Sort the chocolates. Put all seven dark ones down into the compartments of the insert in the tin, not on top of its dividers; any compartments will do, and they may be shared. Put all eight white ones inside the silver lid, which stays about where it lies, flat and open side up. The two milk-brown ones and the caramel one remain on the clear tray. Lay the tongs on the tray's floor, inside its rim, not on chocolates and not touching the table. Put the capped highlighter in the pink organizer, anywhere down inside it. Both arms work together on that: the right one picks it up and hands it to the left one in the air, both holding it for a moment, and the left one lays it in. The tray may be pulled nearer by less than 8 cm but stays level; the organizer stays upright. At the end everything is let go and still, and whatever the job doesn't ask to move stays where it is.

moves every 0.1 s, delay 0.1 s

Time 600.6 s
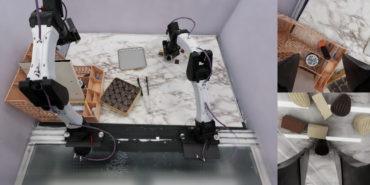C561 R555708436493590543599502510046 L410642400469577556588500548086

R500499502
R500497502
R500498502
R500498502
R500498501
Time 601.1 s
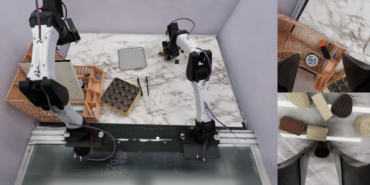C561 R555709437493590543599502510046 L410642400469577556588500548086

hold
hold
R500499500499500500460
R500499500499500500460
R500499500499500500466
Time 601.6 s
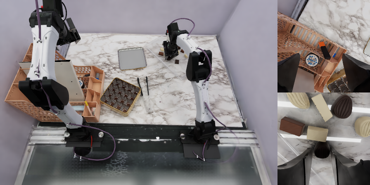C561 R555708437493590543599502510032 L410642400469577556588500548086

R501499498499500500471
R501498497499500500471
R500498498499500500471
R500481500503500501490
R499464503507500502490
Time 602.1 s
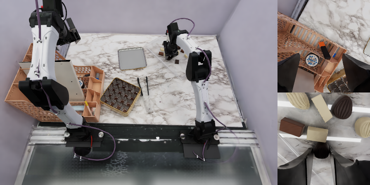C561 R555709437493590543599502510030 L410642400469577556588500548086

R495447501511499502490
R492429499514497503490
R480430481512492502490
R470440467509487501490
R456460447503480498490
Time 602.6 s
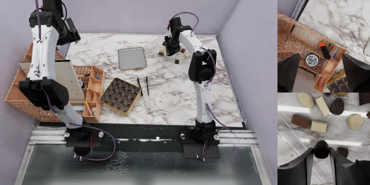C561 R555695435492587549599503512030 L410642400469577556588500548086

R444473438500476497490
R441481432498474496490
R445482430497474496490
R449481428497475496490
R452482427496475495490
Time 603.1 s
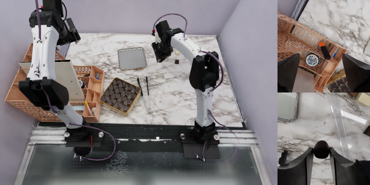C561 R534687413482589541592501539030 L410642400469577556588500548086

R453487425496475495490
R454492423495475495490
R456498421494476494490
R457500422494476494490
R457502423494476494490
